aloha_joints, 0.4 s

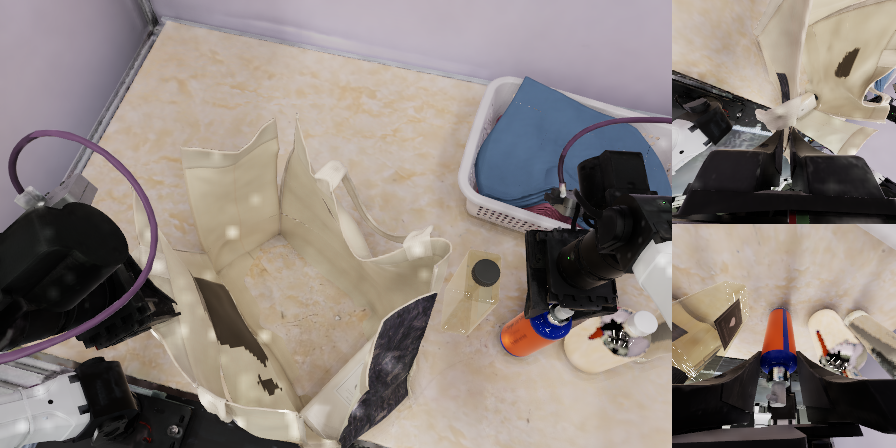R joints 12 89 72 -65 -1 0, 264 -245 129, 12 6 -99, 20 -98 -4, 52. L joints -47 45 72 -87 -16 -82, 110 206 263, 52 -17 -84, 50 -73 46, 6. Camera -11 -4 801, 44 9 -89, 24 -97 2
[-0.815, 0.788, 1.258, -1.514, -0.274, -1.437, 0.07, 0.211, 1.558, 1.265, -1.129, -0.022, 0.006, 0.60]

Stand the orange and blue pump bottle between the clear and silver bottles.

[-0.815, 0.788, 1.258, -1.514, -0.274, -1.437, 0.00, 0.214, 1.564, 1.260, -1.113, -0.004, 0.007, 0.77]
